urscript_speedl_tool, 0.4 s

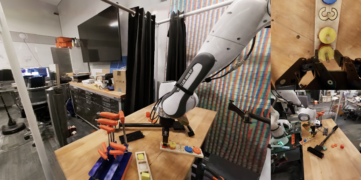R 157 434 528, 1 100 0, -27 0 -96, 36. Camera 474, -1 24 97, 100 2 0

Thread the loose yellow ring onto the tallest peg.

speedl(in_tool([0.000, 0.000, 0.001, 0.00, 0.00, 0.00]), a=5)
rq_move(90)
